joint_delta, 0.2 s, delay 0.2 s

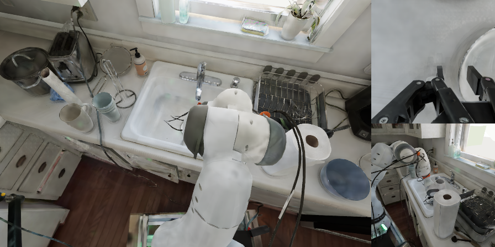R joints -17 38 1 -126 16 175 60, 554 -170 -140, 19 -1 -98, 98 0 19, 34. Camera 103 36 809, 45 -3 -89, -4 -100 1

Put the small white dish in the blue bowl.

R505533500522511529513501
